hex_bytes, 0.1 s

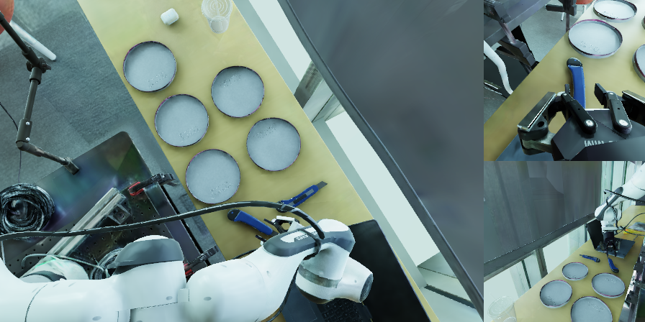R 64 1120 -48, -65 68 35, 46 -2 89, 50. Camera 1185, 0 99 14, 100 0 0

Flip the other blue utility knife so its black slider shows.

7FB8058028047F57FF6F0
